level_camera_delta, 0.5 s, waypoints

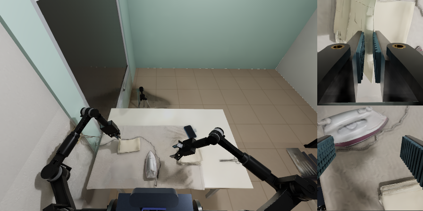R 106 987 471, -55 81 19, 31 -1 95, 68. L -326 1062 634, 24 97 7, 94 -25 24, 8. Camera 1257, 0 73 68, 100 0 0

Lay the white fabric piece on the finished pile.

R501500502500501500502 L599596517503500486492
